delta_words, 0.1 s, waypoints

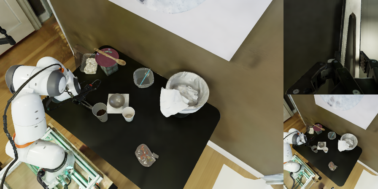R -425 1263 601, 9 99 -11, -52 -5 -85, 37. Camera 1291, 2 88 47, 100 -2 0

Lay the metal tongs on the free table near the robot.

R right 7 down 7 away 35 tipaway 2 cw 2 tipright 2 close 37
